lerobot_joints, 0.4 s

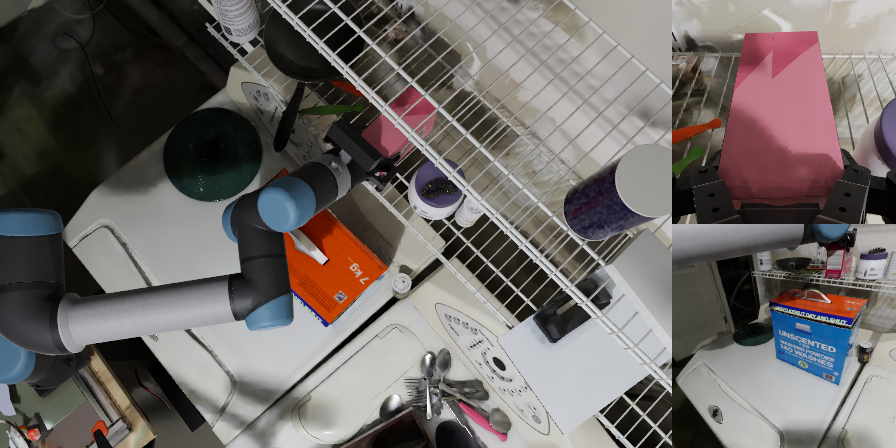R joints -212 -61 56 -130 -61 -25, 832 -220 412, 78 8 -62, 10 -100 -1, 58. Camera 523 -465 1448, 15 17 -97, 77 -64 0
{"j1.pos": -211.8, "j2.pos": -60.6, "j3.pos": 55.8, "j4.pos": -130.5, "j5.pos": -61.4, "j6.pos": -25.0, "grip.pos": 68}

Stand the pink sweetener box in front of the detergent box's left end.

{"j1.pos": -212.4, "j2.pos": -61.7, "j3.pos": 53.8, "j4.pos": -127.2, "j5.pos": -60.9, "j6.pos": -25.4, "grip.pos": 22}
